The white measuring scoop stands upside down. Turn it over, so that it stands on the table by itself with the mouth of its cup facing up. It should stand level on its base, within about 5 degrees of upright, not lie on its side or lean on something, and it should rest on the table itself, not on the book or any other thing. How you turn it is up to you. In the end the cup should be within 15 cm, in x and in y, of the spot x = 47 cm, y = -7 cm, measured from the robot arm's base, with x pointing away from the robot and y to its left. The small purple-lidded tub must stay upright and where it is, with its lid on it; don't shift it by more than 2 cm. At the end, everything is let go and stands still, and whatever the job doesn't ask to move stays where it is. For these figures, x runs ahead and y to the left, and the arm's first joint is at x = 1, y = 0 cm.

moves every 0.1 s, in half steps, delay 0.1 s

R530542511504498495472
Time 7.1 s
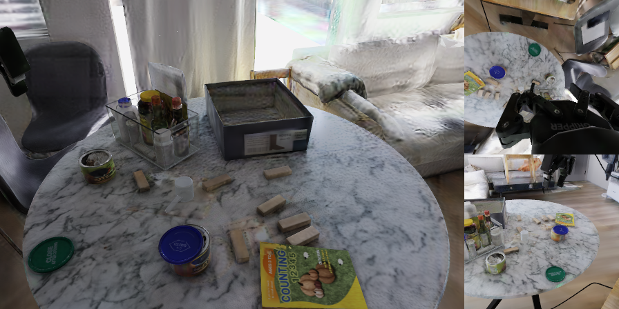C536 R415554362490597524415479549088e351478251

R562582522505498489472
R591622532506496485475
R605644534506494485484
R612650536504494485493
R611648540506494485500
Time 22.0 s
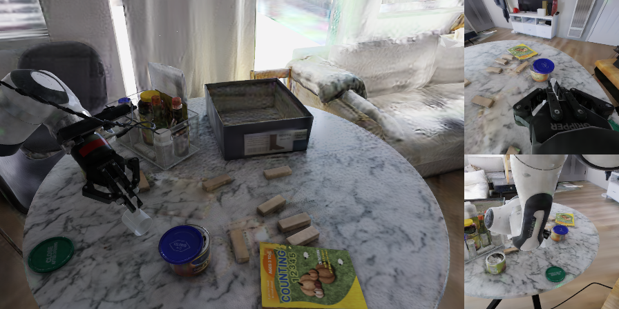C536 R455619365566551445434505425013e351503339

R504516514482494491490
R502518513482494491490
R502516513484496491490
R502512513485498494490
R503506511489498495490
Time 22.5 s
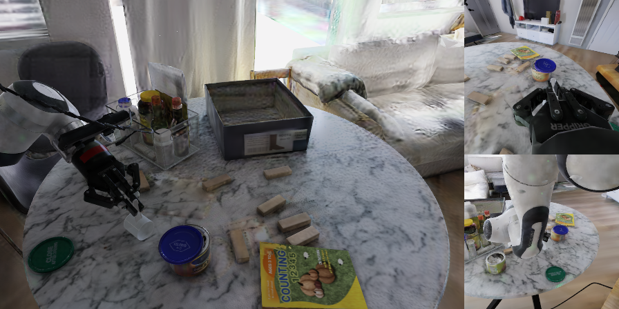C536 R455622366570545445438501422013e349508342

R503502511493500496490
R504500509494500498490
R502500509494502498490
R502502509
R503506505
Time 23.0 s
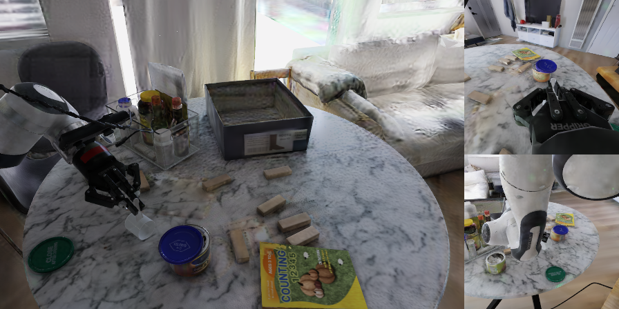C536 R455622367572542444438501421013e348510344

R504508501
R505506497
R503502497
hold
hold
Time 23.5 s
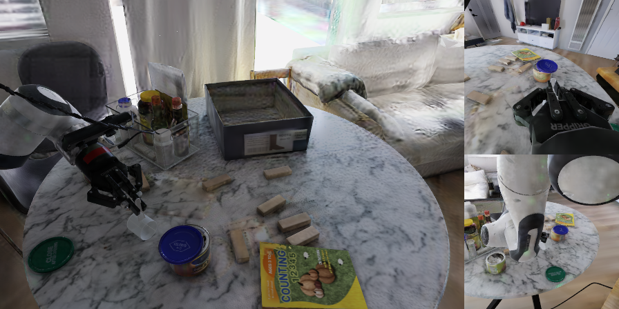C536 R456623367572540443438500422013e349511345

R494500500
R494500500
R494500498
R494500498
R494500498
R494500498
R494500498
R494500498
R496498499
R496498499
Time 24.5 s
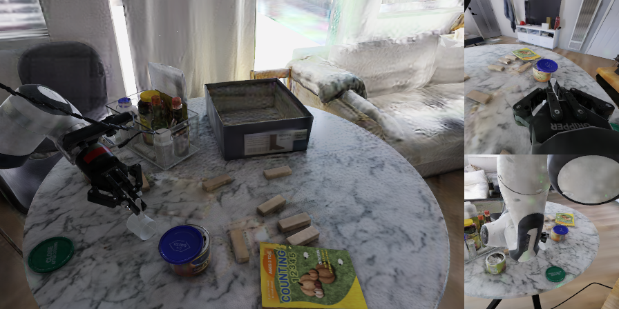C536 R456623367571541443438499422013e349511345

hold
hold
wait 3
R499506496
R499512498
R501510498500500500537
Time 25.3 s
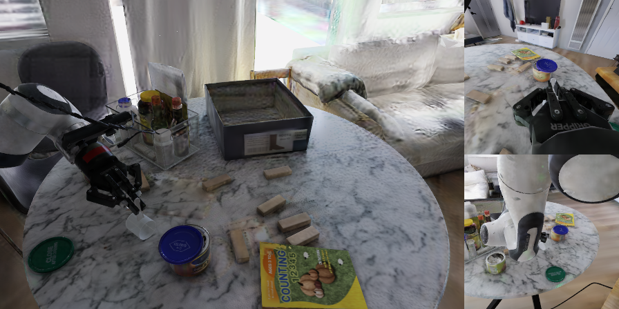C536 R455623367571541443438499422013e349511345

R502508501500500500537
R504506501501500498536
R506506500501500498527
R506510500511500512519
R506512500522500525510
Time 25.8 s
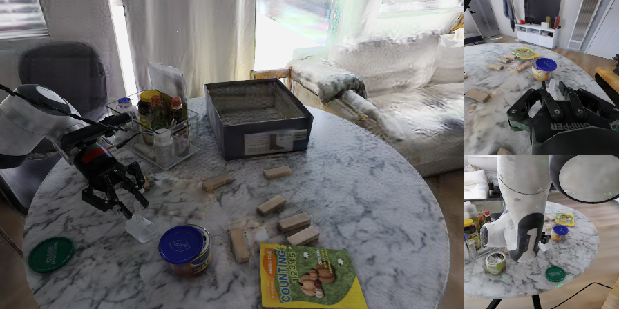C536 R455624367571541443438499422044e350510344

R506516502533498538500
R508512500539500546500
R507508498542500551500
R502508499543500552500
R496510501543498552500
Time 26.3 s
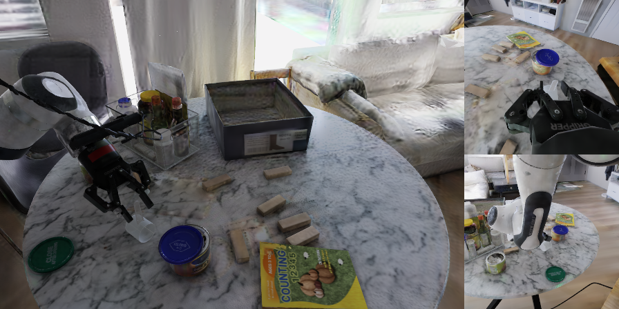C536 R456626367560563451437498422050e358501339

R491512504543498552500
R488512507543498552500
R489508509544498550500
R491504510543498547500
R493500509543496546500
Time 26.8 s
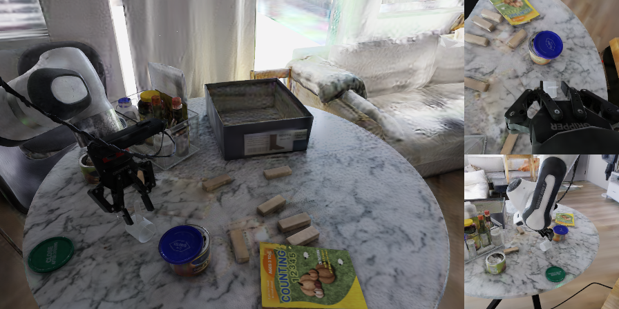C536 R455628366535588468437496422050e373490326

R495498509542496543500
R498498508542496543500
R500498506542498541500
R505500505540498541500
R508500502539498538500
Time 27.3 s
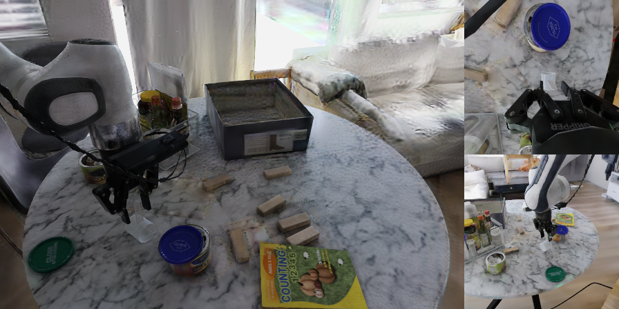C536 R453628368505600492438496422050e385485315

R506502500537498540500
R506502502536498541500
R507502504536498541500
R511502505536500541500
R515508506534500543500
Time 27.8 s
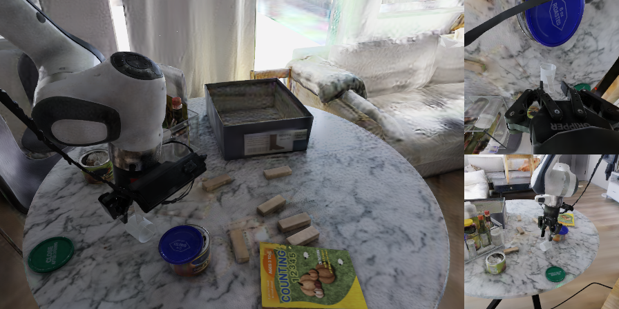C536 R451626368477596516439499421050e393485310

R517516505534500543500
R519524505532500542500
R522530502521500529500
R523534500510500517500
R520532502502500507500
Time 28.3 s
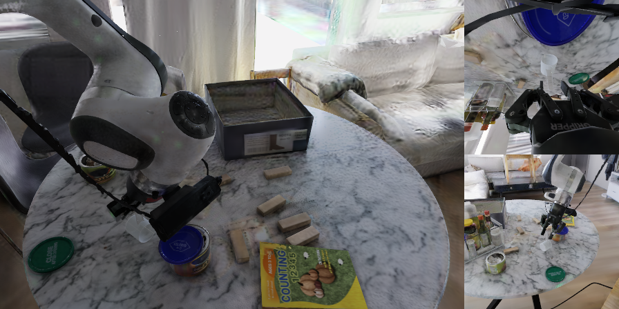C536 R450624369455582535439500421050e401488308

R515528504
R514524502
R516524496
R515524492
R512520493
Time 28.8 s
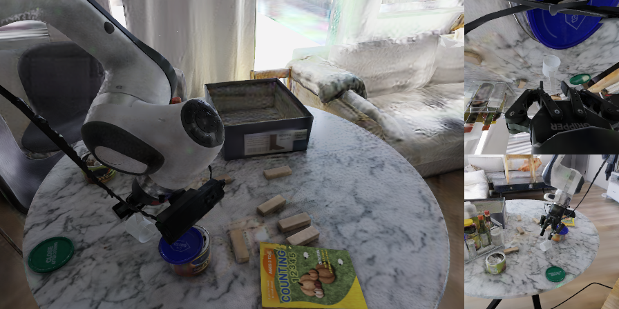C536 R451626370453581535440500420050e403490309

R510512494
R504504499
hold
R498494501
R498494501
